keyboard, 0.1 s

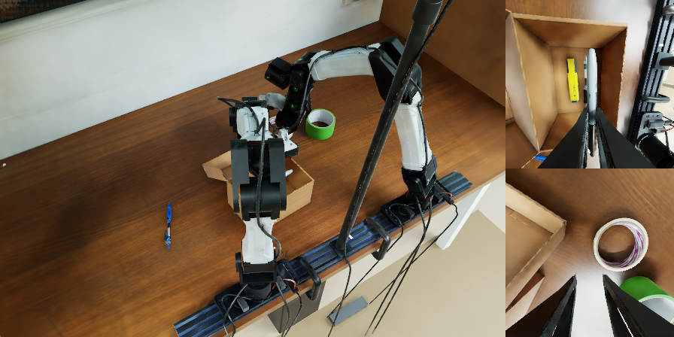R 102 974 958, -16 99 4, 41 4 91, 36. L 43 917 719, 26 97 1, 59 -15 -79, 10. Camera 1045, 0 77 64, 100 0 0

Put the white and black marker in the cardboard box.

R> x1 L> x10
